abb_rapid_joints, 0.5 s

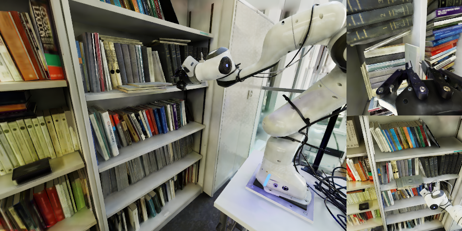R joints -19 -35 31 -140 -96 170 29, 545 165 496, 96 -13 -24, -23 5 -97, 33. Camera -45 784 567, 65 -69 -32, -72 -69 2
MoveAbsJ [-18.7,-35.4,31.1,-140.0,-95.7,169.9,29.2], vmax, fine, tool0;
g_MoveTo 32.8;

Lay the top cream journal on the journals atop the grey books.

MoveAbsJ [-17.2,-36.3,30.9,-140.7,-112.5,168.4,44.9], vmax, fine, tool0;
g_MoveTo 33.4;
